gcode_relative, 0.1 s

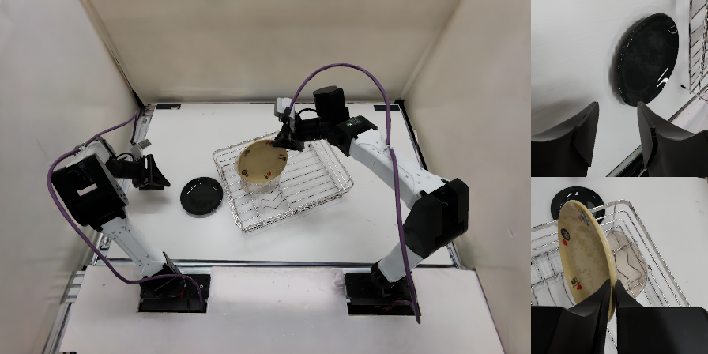R 354 3 255, 17 90 -39, 98 -11 17, 4. L 322 387 70, 29 -65 -70, -7 -75 66, 40. Camera -120 23 855, 51 1 -86, 0 -100 -1

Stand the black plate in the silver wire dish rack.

T1 G91 G1 X-0.1 Y0.0 Z-0.8 A-0.6 B-0.5 C0.8 S0.0
T2 G91 G1 X0.8 Y0.5 Z-2.0 A-0.4 B0.6 C0.3 S41.8
